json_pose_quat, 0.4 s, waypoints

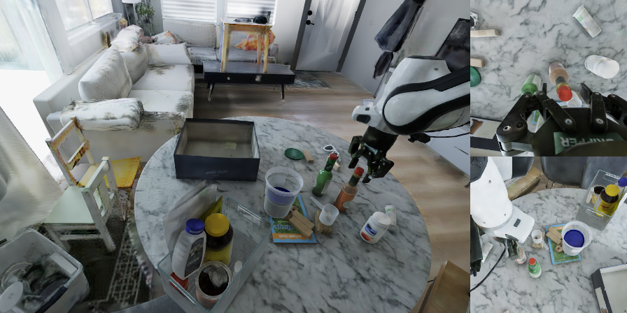R 463 -186 163, 1 0 -100, -89 46 0, 65. Camera 339 478 607, 57 -55 -61, -65 -75 8
{"arm": {"position": [0.463, -0.186, 0.163], "rotation": [0.003, -0.519, 0.855, -0.001], "gripper": 0.065}}

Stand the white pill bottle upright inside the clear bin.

{"arm": {"position": [0.451, -0.181, 0.219], "rotation": [0.001, -0.548, 0.837, 0.000], "gripper": 0.068}}
